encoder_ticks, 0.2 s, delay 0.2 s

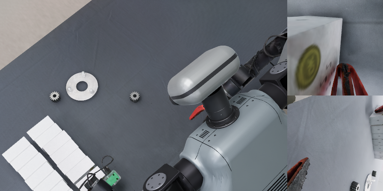R joints -11 115 -26 -61 -37 -67, 156 -96 102, 6 80 -60, 32 55 77, 91. L joints 5 100 -32 62 72 7, 218 365 30, 25 1 -97, -97 -6 -26, 0. Camera -81 399 1390, 32 -28 -90, -66 -75 0
1922,3362,1749,1360,1632,1289,91,2108,3180,1688,2754,2863,2123,0

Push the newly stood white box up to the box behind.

1922,3362,1749,1360,1632,1289,92,2079,3194,1665,2722,2858,2140,0
